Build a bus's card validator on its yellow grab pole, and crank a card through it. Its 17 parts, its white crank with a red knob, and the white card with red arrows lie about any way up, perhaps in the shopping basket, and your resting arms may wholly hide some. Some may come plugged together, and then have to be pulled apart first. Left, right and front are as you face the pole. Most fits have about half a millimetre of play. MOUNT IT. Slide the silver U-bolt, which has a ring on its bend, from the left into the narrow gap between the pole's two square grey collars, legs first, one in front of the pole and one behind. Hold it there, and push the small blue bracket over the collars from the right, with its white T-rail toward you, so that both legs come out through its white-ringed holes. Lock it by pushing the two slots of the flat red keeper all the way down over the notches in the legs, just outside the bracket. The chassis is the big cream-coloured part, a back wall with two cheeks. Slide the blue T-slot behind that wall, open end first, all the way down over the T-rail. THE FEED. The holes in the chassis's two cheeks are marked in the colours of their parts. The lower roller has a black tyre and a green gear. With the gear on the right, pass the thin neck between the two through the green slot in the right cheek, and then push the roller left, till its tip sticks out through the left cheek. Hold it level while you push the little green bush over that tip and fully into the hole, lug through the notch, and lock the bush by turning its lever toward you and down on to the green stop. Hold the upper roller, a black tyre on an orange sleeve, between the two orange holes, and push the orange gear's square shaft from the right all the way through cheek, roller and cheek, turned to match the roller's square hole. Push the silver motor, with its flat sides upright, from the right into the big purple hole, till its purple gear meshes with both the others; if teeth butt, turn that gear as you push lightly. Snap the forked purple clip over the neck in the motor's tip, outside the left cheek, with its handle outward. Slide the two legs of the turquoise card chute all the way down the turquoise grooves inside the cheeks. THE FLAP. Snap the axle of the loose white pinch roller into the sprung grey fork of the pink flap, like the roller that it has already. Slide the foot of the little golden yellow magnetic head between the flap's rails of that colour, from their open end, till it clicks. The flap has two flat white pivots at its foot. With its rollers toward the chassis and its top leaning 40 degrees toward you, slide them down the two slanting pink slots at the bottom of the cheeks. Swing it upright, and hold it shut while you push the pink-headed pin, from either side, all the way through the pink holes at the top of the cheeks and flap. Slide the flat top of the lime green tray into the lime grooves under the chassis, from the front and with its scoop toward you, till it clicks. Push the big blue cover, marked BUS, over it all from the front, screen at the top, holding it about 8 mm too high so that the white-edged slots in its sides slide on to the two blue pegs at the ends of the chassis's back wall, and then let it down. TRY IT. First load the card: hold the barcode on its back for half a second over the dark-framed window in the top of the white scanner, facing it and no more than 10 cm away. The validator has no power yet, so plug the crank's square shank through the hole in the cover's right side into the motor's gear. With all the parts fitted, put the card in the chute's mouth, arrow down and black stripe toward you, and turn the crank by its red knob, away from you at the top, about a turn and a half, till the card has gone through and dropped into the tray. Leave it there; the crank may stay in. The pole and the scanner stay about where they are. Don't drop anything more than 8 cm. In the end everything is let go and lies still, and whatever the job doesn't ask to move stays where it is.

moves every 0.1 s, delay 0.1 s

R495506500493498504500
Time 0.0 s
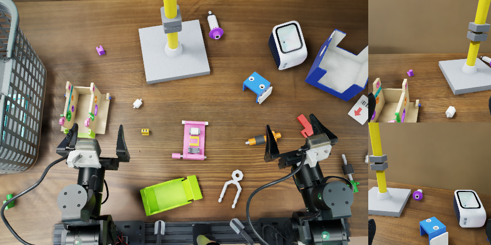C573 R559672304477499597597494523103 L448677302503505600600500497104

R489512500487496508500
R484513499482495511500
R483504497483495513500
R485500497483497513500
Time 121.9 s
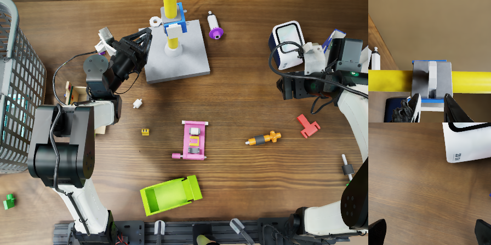C573 R575701338481590540597510524083 L475681369555501583500400502021

R532512472488483482500
R530510472487482483500
R529509473487481484500
R521505485492486488500
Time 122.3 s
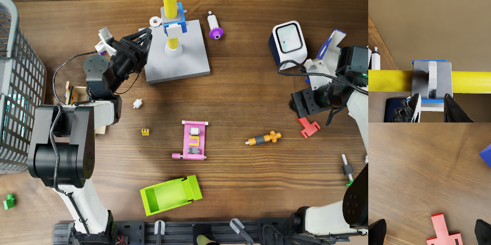C573 R583706326489597523592501539083 L475681369555501583500400502021

R519505488493487490500
R517506486491488492500
R517507484490489493500
R514507489492491494500
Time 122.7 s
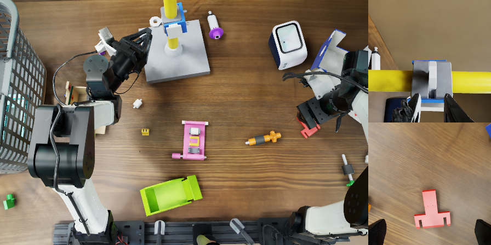C573 R587707320494599515587498550083 L475681369555501583500400502021

R511509493494492495500
R508512494494494496500
R507514492493495497500
R506516490492497498500
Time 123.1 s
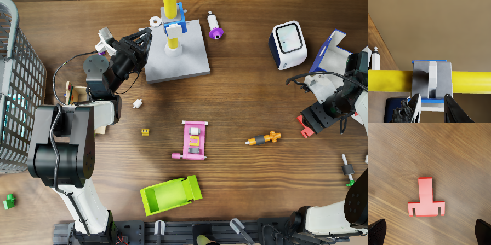C573 R589707319497599513583495556083 L475681369555501583500400501021

R505518489491497499500
R505519488491497499500
R504520487491497499500
R503518488492498499500
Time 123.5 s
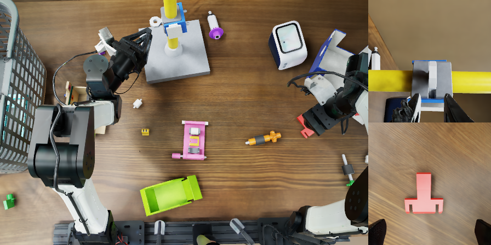C573 R590709317498599511580495559083 L475681369555501583500400501021

R502515491493499500500
R502513493494500500500
R502513494494501500500
R501513494494501500500
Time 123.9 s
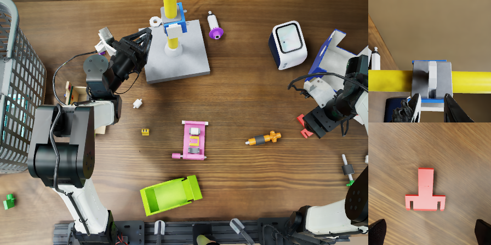C573 R591710317498600510580495560083 L475681369555501583500400501021

R501513494494501500500
R501510495495501500500
R500505497497501500500
R500502498
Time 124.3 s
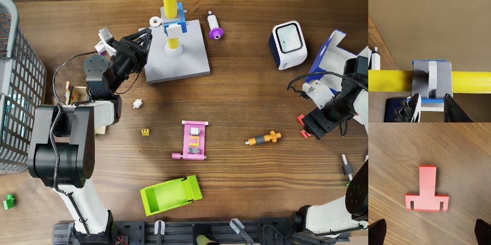C573 R591713315498600505580498560083 L475681369555501583500400501021

hold
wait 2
R499507499
R499513498500502501500
R499518496500502502500
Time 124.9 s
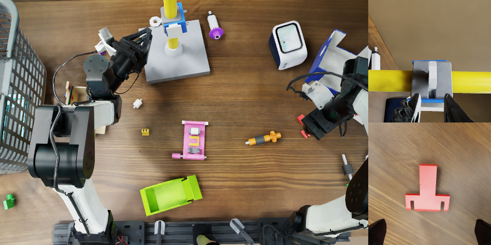C573 R591715315499600505580498560083 L475681369555501583500400501021

R500520496500502502500
R501518497500503502500
R499516497500502503500
R499513498500502503500
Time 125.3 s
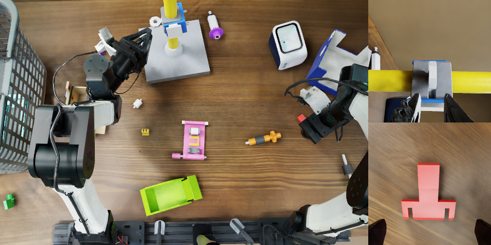C573 R592721313498600503582499558083 L475681369555501583500400501021

R497510500
R495509502
R495508502
R495508502
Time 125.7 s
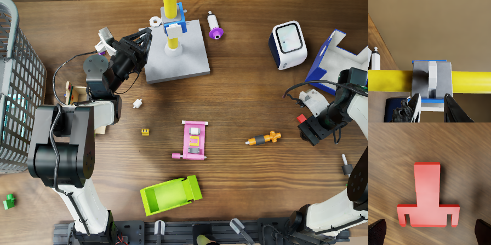C573 R592724313498600503582500557083 L475681369555501583500400501021

R494508502
R494508503
R494505502
R495503502
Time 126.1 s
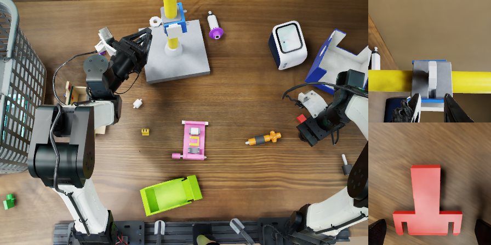C573 R592726313498600503583500556083 L475681369555501583500400501021

R495502502
R495502502
R495502502
R495502502
R495502502
R496502501
R496502501
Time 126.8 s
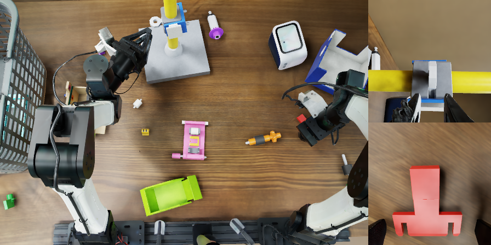C573 R592726313498600503583500556083 L475681369555501583500400501021

R495502501
R495502501
R496502501
R495502501
R495502501501498502460
R496502501501498502460
R496502498500498502460
R496502497499498502460
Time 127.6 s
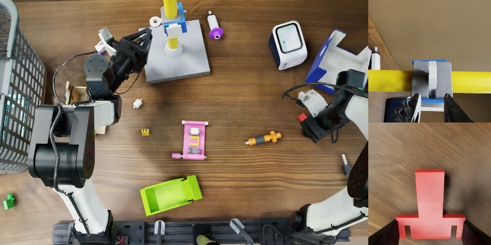C573 R592726314498600505583499556056 L475681369555501583500400501021

R496502497499499502460
R496502497499499501460
R496502497
R496502497
R496502497
R496502497
R496502497
R496502497
R496502497
R496502497
R496502497
R496502497
R496502497
R496502497
R496502497
R496495497 L508491492501499503500
R496488497 L517482485503499506500
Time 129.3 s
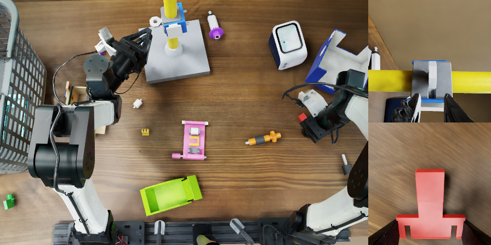C573 R592726314498600505583499556057 L475681368555502583501400502021

R497487499 L517481486504498506500
R491482508504497502490 L518478483506498509500
R486477518508496503490 L516485479503496510500
R481472524510494504490 L518484475504495512500
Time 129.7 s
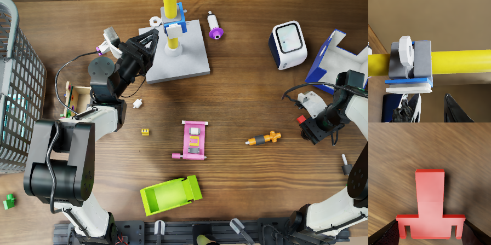C573 R590726312495600502582503556057 L481674361555503583508400499021

R473469532514493505490 L518480472507495513512
R468467538517492506490 L515484470507494514512
R464468538517492507490 L513488470505494515506
R462468539518492508490 L511492469505493516500
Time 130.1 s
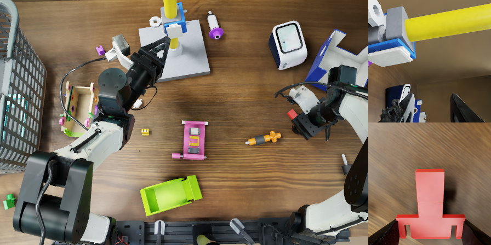C573 R580722318487599510577504563057 L489666350553505585521402493033

R461467537518492509490 L509494468506493517500
R460467534517492509490 L507497469506493517500
R458466531516492510490 L504502470505493517500
R456465529516491511490 L502505471505494518500
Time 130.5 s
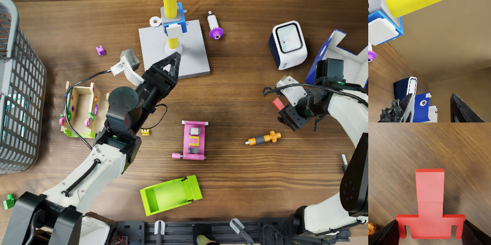C573 R568718325477595520572503570057 L494662337550507586536408487033

R457464527516491511490 L501507473504494517500
R456463525515491511490 L500509475504494518500
R454463522515490511490 L499512476503494518500
R455463520514490511490 L498513478503494518500
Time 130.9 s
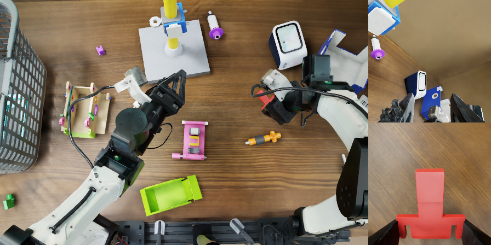C573 R555714330465590527564503576057 L496663327546511588551415484033

R454461517514490512490 L498515480503495518500
R453460515514490513490 L498516482503495519500
R454459513513490513490 L499517483502495519500
R453460508512489513490 L498517485502495519500
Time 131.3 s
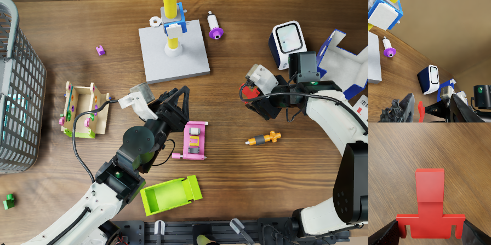C573 R542708332452582530556502583057 L497665319543515589564426481033

R453460505512488513490 L497517487503495519500
R454459504512488513490 L496517490503495519500
R455459500511488513490 L499519498502496518500
R454459497510488513490 L501519505502496516500
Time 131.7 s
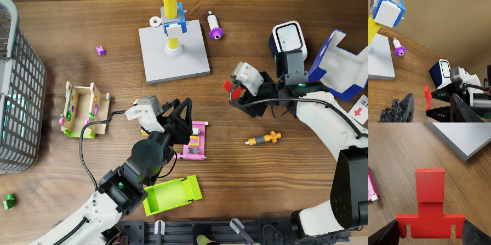C573 R529703332440574530546501589057 L498668314539517591575437480033

R456460495509488513490 L503520509501497515500
R458460493509488513490 L503517507500498511500
R462461492508489512490 L502511504499499508500
R466463491508490511490 L502506502500499505500
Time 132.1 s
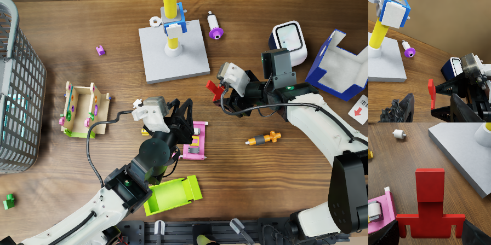C573 R517697330429565526535501594057 L498671316535519592582446480033

R471465492507491510490 L502506502499499503500
R480471494506493507490 L502506502499499503500
R482473494505494506490 L502506502
R483473495506495506490 L502504502
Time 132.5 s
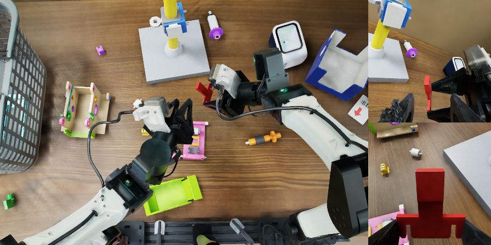C573 R512693328423560522529501596057 L498673316534521592583448481033

R483473496506495506490 L502501502
R485474495505495506490 L501499501
R486475495505495505490 L501497501
R486474495506495505490 L501496501
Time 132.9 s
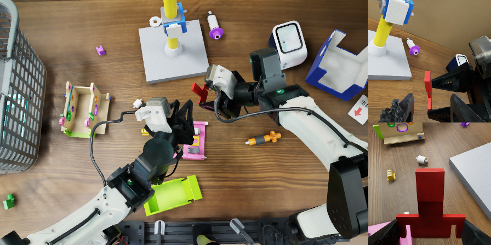C573 R508692326421557520525501597057 L498674316533522592584449482033

R485474495506495505490 L501496501
R487475496506496505490 L501496501
R490476497505497504490 L501496501
R492478498505498503490 L501497501
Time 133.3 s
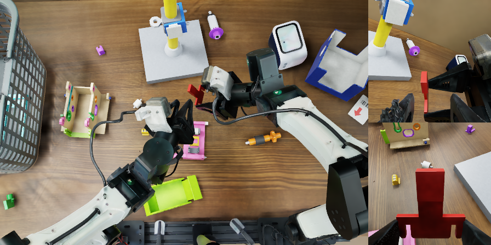C573 R506690325419555519523501597057 L498673316533521592584449482033

R493479499505498503490
R494479499505498503490
R494479499505498503490
R495481499504499502490
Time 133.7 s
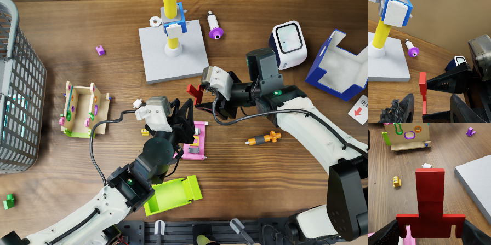C573 R506688325418554519522499598057 L498673317533521592584448481033

R496487501503499502490
R498493502
R499496503
R499497503
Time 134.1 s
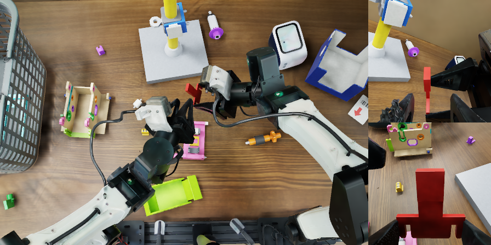C573 R505686324417553519521498598057 L498673317533521592584448481033

R500497503
R500499501
hold
hold
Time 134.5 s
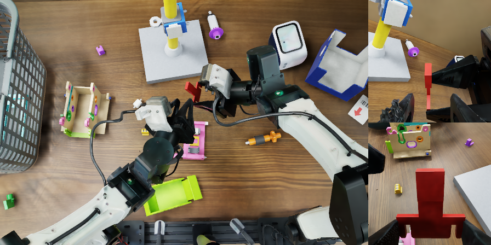C573 R504685325417552519521497598057 L498673317533521592584448481033

hold
L500501504
L501501508500500499500
L501502510
L499502510500499499500
L498502510
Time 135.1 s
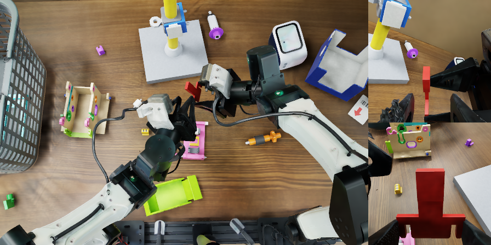C573 R504685325417552519521497598057 L499673319533520592583448482033

L499502510
L499502510500500499500
L499501507
L498502504
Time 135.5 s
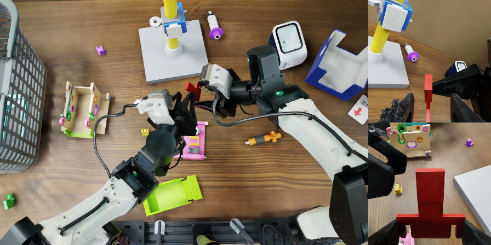C573 R504685325417552519521497598057 L499673322532519593583447482033

L498502502
L498501502
L498502502
L498502502
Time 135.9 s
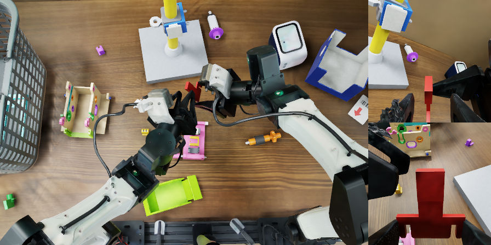C573 R504685325417552519521497598057 L499673322532519593583447482033

L499502501
hold
hold
hold
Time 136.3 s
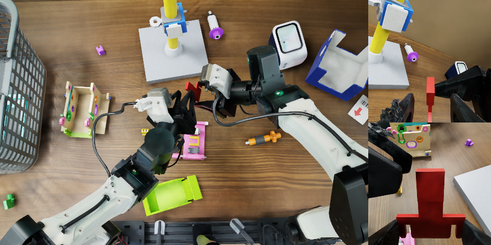C573 R504685325417552519521497598057 L499673322533519592583446482033

L501502504
L502502507
L503502509
L503499506
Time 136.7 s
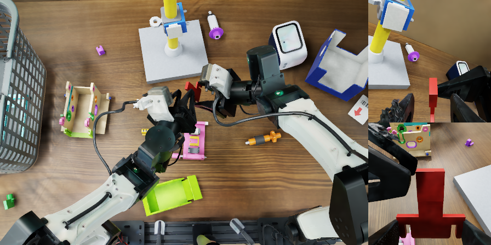C573 R504685325417552519521497598057 L499674324532520592583447482033

L503498506
L503499506
L503499508
L503500507
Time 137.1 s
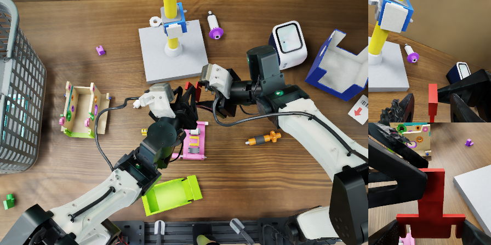C573 R504685325417552519521497598057 L500675326533520592583447482033

L502499505
L501498502
L501498501
L501497501
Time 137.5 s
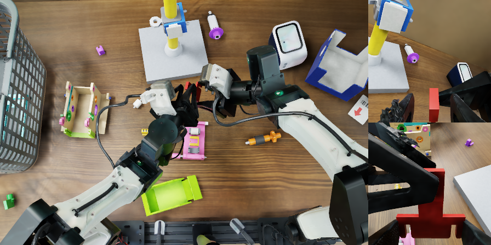C573 R504685325417552519521497598057 L501675327533520592583447482033

L501498501
hold
hold
hold
L500500500500500500467
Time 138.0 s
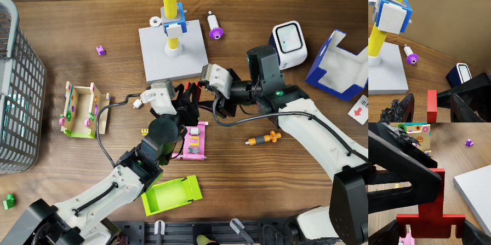C573 R504685325417552519521497598056 L501675327533520592583447482033

L500500500500500500467
L500500500500500500489
L500500500500500500493
L500500500500500500493
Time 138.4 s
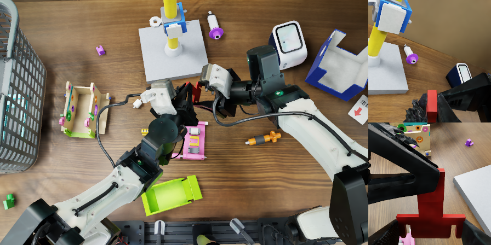C573 R504685325417552519521497598057 L501675327533520592583447482007

L500500500500500500493
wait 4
R500501500500500499514
R500501500500500499511
R500501500500500499509
hold
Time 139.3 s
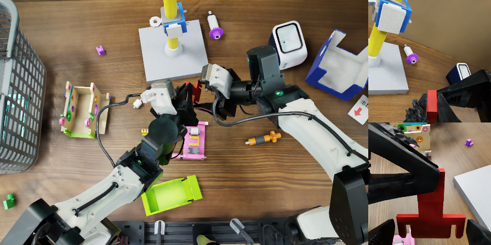C573 R504685325417552519521497598067 L501675327533520592583447482007

hold
hold
R507496500
R513492500
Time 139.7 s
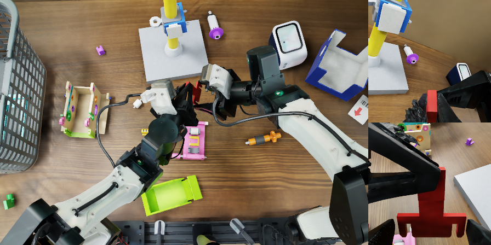C573 R505686324417553518521499598067 L501675327533520592583447482008

R512490502
R520480501504500502500
R528473498504499502500
R523474501505499503500
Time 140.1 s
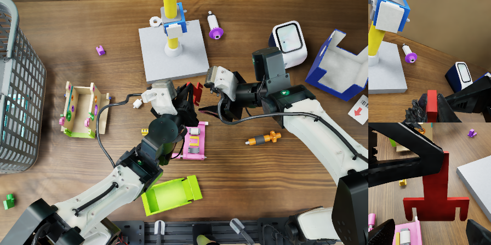C573 R512685321419557517523503597067 L501675327534520592583447481008

R510477505508498504500
R500482507507497503500
R500485506505498503500
R500486507505499503500
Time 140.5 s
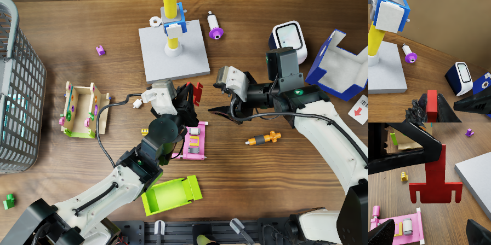C573 R514683321419555518522500598067 L501675327534520592582447481008

R500486507504499503500
R500488506503500502500
R500491504503500502500
R500496501
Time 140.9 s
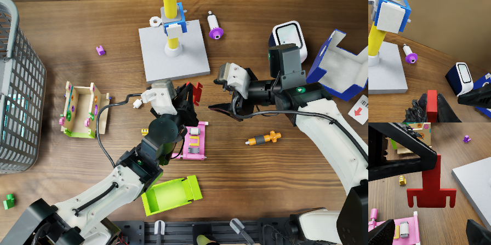C573 R514679323417553519521498598067 L501675327533520592583447481008

hold
hold
hold
hold
hold
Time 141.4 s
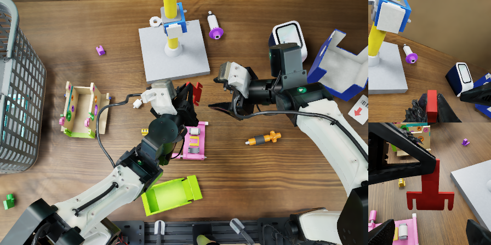C573 R514678323417552520521496598067 L501675327533520592583447481008

R501502500
R501503499
R500503499
R500503499
R500503499
R500503498
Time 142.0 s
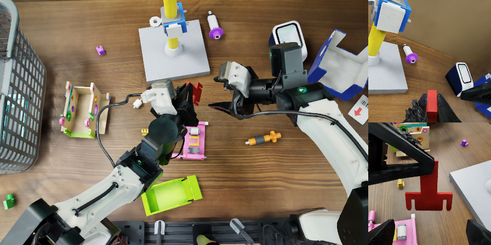C573 R514678323417552520521496598067 L501675327533520592583447481008

R513494501499504501500 L502487508501498502493
R526486504500509503500 L504474517501496504493
R532481505502513506527 L506467526501494506493
R529481504502513507527 L506469531502493508493
R524484503500512508514 L505478533501493511493
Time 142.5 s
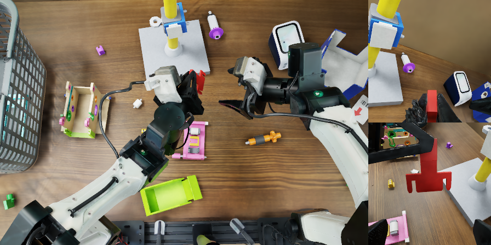C573 R523672326418547533533491594093 L504664335529519594585449485008

R523486503499512508500 L504484535500492513493
R523486502499513509500 L504484536500492513493
R523486501499513509500 L504484537501492513493
R523486500499513510500 L502486538501491514493
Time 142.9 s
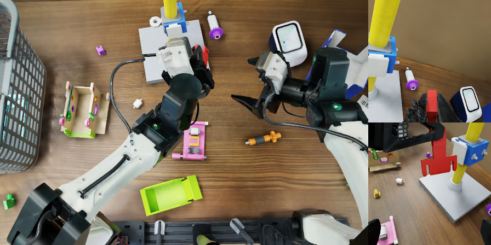C573 R532665328420538547547490588094 L507657347519522596590458491008

R522487499499513510500 L502489540500491515493
R522489499499512510500 L502492540499491516493
R523488497499512511500 L500494541499490517493
R524488496499513512500 L499496542499490518493
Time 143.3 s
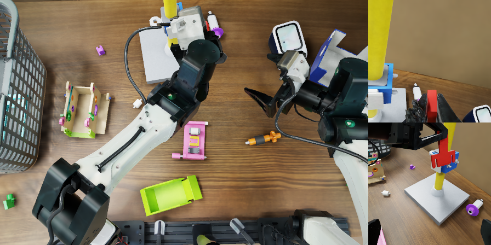C573 R540658329425527560560489579094 L509652360508523597595470500008

R522489495499511511500 L497499538499490517493
R523487493500512512500 L493504538498489518493
R524487492501512513500 L491508537497489518493
R520490492500510512500 L490510532497491517493
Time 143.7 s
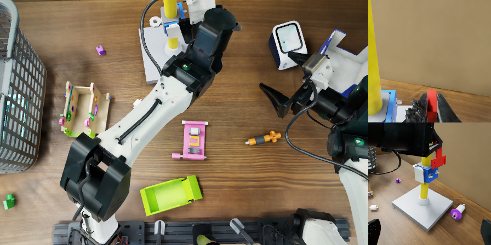C573 R549651326432514572571489570094 L509650374494524597598484510008

R518493491498509512500 L487515523497493514493
R516496492498508511500 L485517515497494512493
R514496492499507510500 L486518511497495510493
R512497495499506509500 L488517509497497509493
